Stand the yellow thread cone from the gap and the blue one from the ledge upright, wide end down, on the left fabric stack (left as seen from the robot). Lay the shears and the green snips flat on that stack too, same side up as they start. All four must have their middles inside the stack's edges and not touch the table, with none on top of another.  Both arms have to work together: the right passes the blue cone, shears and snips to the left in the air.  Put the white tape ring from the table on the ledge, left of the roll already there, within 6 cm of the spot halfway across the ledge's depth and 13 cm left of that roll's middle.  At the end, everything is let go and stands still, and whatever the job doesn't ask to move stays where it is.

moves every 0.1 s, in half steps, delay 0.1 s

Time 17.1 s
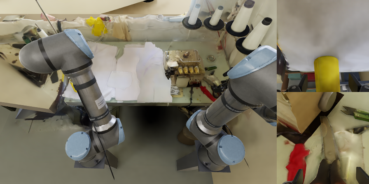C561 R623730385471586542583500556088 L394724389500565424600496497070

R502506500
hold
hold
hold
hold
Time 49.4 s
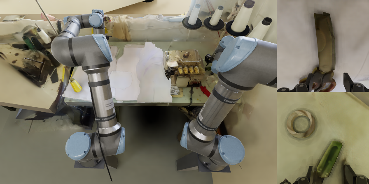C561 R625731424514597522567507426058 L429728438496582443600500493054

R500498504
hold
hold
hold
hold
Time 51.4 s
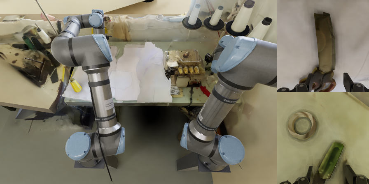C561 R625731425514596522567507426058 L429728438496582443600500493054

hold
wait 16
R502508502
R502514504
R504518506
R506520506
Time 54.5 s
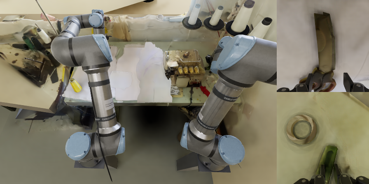C561 R626734427515596523567507426018 L429728438496582443600500493054

R498502494498498502483
R498502494498500502486
R496504494498500502495
R498502496
R498502496
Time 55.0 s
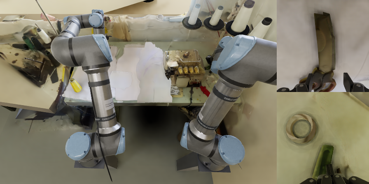C561 R626734426515596523567507426001 L429728438496582443600500493054

R498502496
R498502498
hold
hold
hold
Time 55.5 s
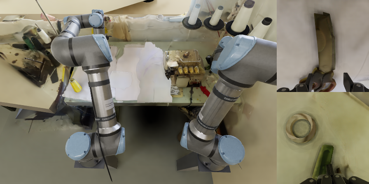C561 R626734426514596522567507426001 L429728438496582443600500493054

R498490498
R498478498
R498468498
R500470500
R500478500
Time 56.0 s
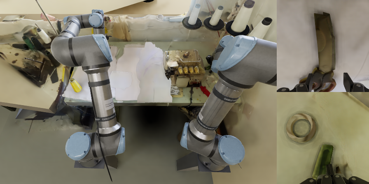C561 R626732426514597522567507426001 L429728438496582443600500493054

R500486500
R500492500
R500494500
hold
hold
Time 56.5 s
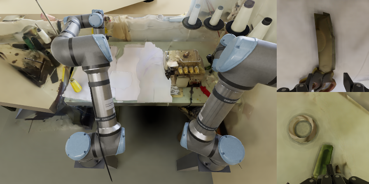C561 R626730426514597522567507426001 L429728438496582443600500493054

hold
hold
hold
hold
hold
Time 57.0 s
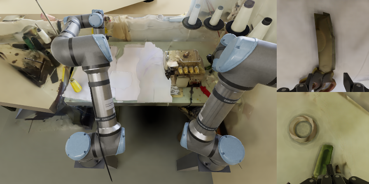C561 R626730426514597522567507426001 L429728438496582443600500493054

hold
hold
hold
hold
hold
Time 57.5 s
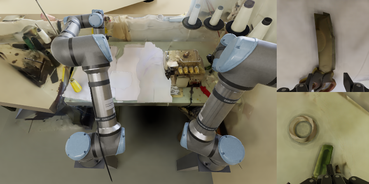C561 R626730426514597522567507426001 L429728438496582443600500493054

hold
hold
hold
hold
hold
hold
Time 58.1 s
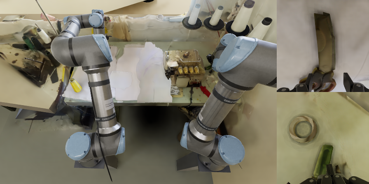C561 R626730426514596522567507426001 L429728438496582443600500493054

hold
hold
hold
hold
hold
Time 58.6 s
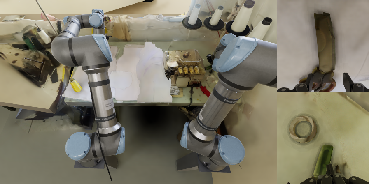C561 R626730426514596522567507426001 L429728438496582443600500493054

hold
hold
hold
hold
hold
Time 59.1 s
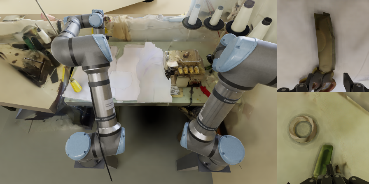C561 R626730426514597522567507426001 L429728438496582443600500493054

hold
hold
hold
hold
hold
